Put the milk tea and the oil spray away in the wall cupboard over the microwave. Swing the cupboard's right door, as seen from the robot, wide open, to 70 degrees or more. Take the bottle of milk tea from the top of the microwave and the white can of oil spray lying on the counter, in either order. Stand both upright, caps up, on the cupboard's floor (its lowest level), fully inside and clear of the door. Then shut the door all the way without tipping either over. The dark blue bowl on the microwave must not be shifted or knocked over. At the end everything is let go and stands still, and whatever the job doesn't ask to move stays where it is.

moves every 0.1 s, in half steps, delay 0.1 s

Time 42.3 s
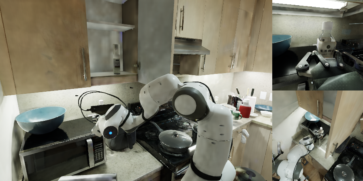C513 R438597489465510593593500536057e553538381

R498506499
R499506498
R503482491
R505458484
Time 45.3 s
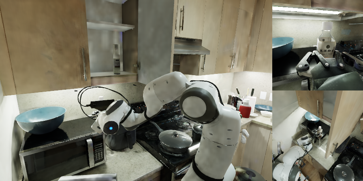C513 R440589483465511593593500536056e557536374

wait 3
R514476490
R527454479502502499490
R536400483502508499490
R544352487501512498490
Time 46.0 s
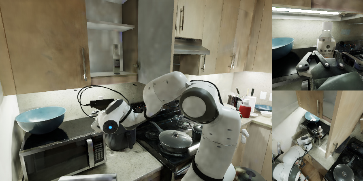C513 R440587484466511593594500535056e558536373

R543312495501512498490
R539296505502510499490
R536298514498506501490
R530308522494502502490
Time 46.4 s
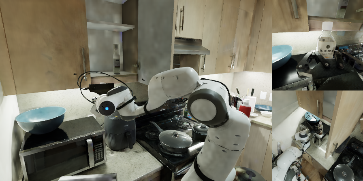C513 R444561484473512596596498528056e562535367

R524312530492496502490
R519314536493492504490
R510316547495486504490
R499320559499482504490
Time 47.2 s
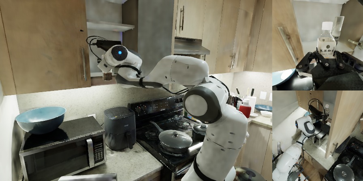C513 R450506497462515591592501538056e561536375

R402442651509478503490
R395480649507484502490
R408510618505490503490
R425522584505492503490
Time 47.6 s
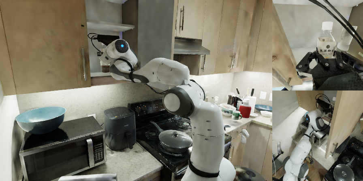C513 R441499519454513588589500547056e550542395

R446520542506494505490
R464512511505496503490
R477506494
R484512488
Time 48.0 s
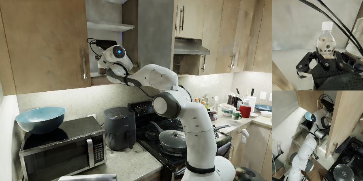C513 R434503528452511587587501549056e542549406

R486514488
R486516490
R488516489502500501533
R489516491501500502533
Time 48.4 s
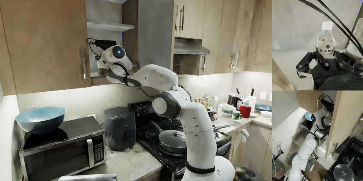C513 R434503528451511587587500549056e542549406

R489516491500500500533
R489516491500500500524
R489516491500500500512
R491514490
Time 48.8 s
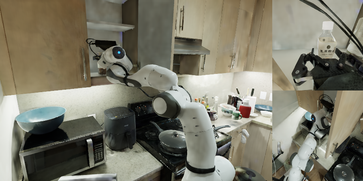C513 R433504528451511587587500549088e542549405

R496510493
R503504495
R505498496
R507496496
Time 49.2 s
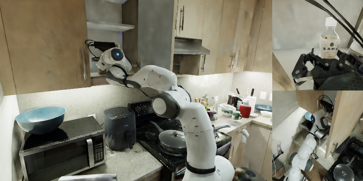C513 R431506527451510586587500549088e541549405

R507496496
R505498496
R510500484
R517498474
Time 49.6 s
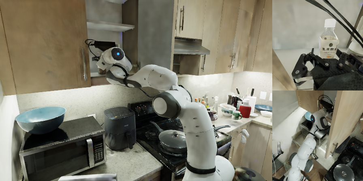C513 R432505527451510587587500549088e542548404

R527498458
R537496445
R555496420499504498500
R570500401499506498500
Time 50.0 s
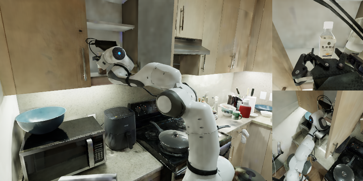C513 R435504521451510587587500549088e547544398

R578504393498508499500
R579508390498506499500
R565510411498506499500
R549514435
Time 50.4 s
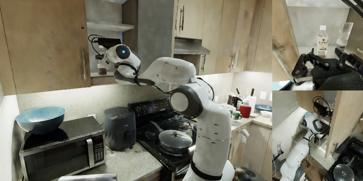C513 R445502507454509588589500546088e557538385

R526512463
R510510484
R498504499
R493500504
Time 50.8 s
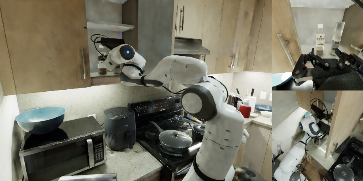C513 R451504500455510589589501545088e563535376

R491494505
R490492503
R490490503
R490490503
R490490503
R493492504
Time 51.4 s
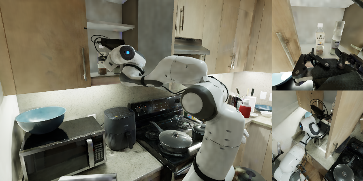C513 R451504500456510589589500545088e563535376

R491494505
R492498507
R492500507
R493502504
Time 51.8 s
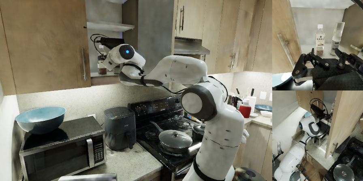C513 R450503500456510589590501544088e563535376

hold
hold
hold
R504498499
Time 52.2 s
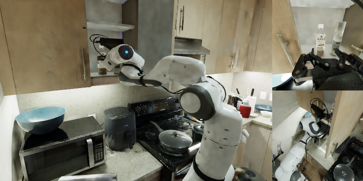C513 R449503501456510589589500545088e562536377

R504500499
R504500499
R504500499
R504500499
R504500499
R504500499
R521504481498502499500
R539506465496504499500
R584512433485512500488
R625520401477518501488
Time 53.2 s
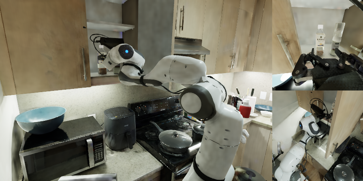C513 R451503500457510590590500543088e563535375

R663530375463526501476
R685538360453530502488
R696544354444530502476
R693548359440526504488
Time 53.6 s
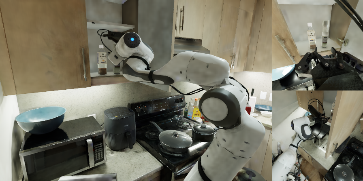C513 R472502486470525592596506529063e574535361

R685550366439516506475
R675550373438510509486
R668550378439502512476
R664546381440496516487
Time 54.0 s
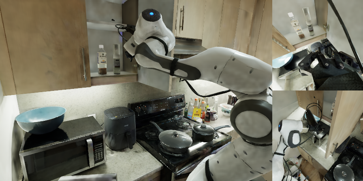C513 R501506466481552584598514513038e589540348

R664540387439490521476
R666536393441488524487
R670536414443486532476
R672536435444484536487
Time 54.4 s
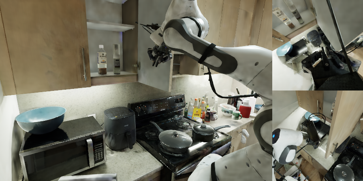C513 R529512450477573565597525507012e602545342

R673538472447484545488
R671538504449486551500
R644540548453486558500
R618538577459486563500
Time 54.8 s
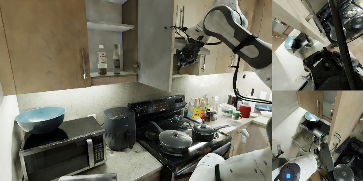C513 R559517446459580543589545500000e613551344

R563536610466484567500
R521534630470484568500
R462530650477484568500
R421528664483484568500e556532627
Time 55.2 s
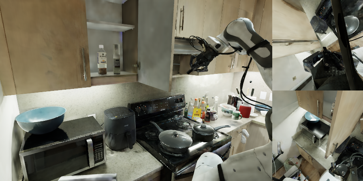C513 R574524463433569527571570494000e622554355

R381522651487486558500e541528619
R356520630490486551500
R355510574493488538500
R367504530494492529500
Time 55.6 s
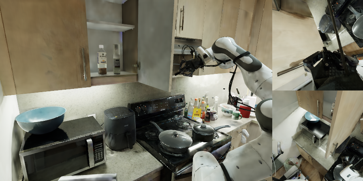C513 R560529487416551519551586494000e627557372

R398498496495496518500
R421496480494500514500
R433496472495504510500e511508482
R438498469495506510500e511508474
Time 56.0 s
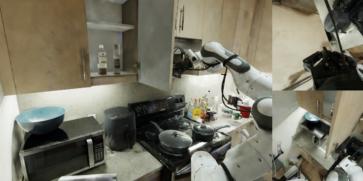C513 R545529490412545516545589495000e627557376

R436502463494510508500
R437506459494512508500
R411506450494520508500
R383508440494524508500
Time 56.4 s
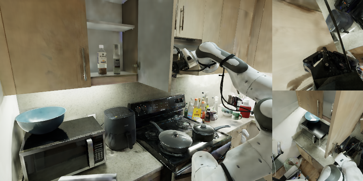C513 R537527487413545521544589494000e626556373

R336510437494530508500
R304514439494536508500
R281518460494540506500
R274522485493542504500
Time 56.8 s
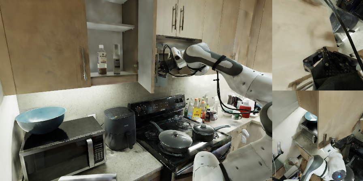C513 R517525480416542534540591488000e621552364

R279526524492544502500
R289526556492546500500
R304524591492548500500
R316518617494550500500
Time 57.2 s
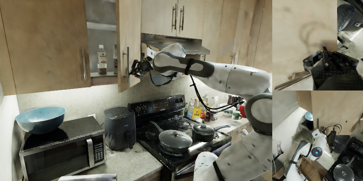C513 R484527478423541549536591480000e604542362

R340508633494546502500
R359502639497544503500
R394496626497536505500
R423492609498528507500
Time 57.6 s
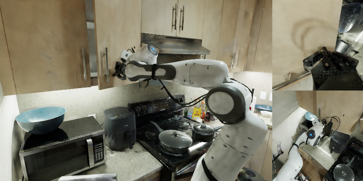C513 R460530492436544563533590471000e578535369

R450486584500520506500
R469482564500516506500
R479482546500514506500
R483486539499512504500
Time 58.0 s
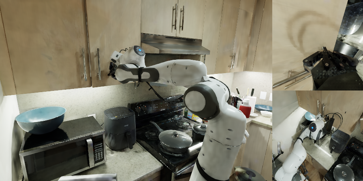C513 R451530503441543568530590469000e565535378

R490492528497510505500
R494496521497508505500
R511498496497506503500
R526498475499506502500
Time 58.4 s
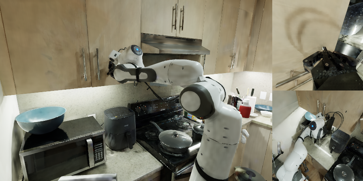C513 R450529506443543570529590468000e563536379

R552498438499504502540
R579500403497504505540
R588506391495504504540
R589510393495504504540
